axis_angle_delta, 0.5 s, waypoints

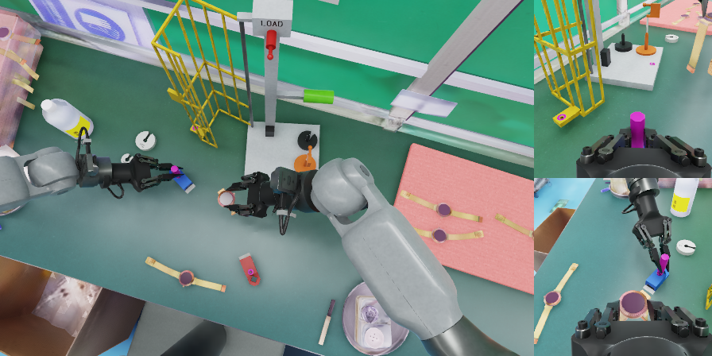R 418 -12 175, -14 68 -72, 98 20 0, 37. L 466 149 61, 39 -74 -54, -89 -47 0, 17. Camera 295 -137 997, 23 7 -97, 28 -96 0

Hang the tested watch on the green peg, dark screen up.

right position: 3.7 -3.8 3.4; rotation: 0.00 0.02 -1.00 9.6; gripper: 0.0
left position: 1.0 1.4 0.0; rotation: -0.11 -0.39 0.91 0.4; gripper: 0.0
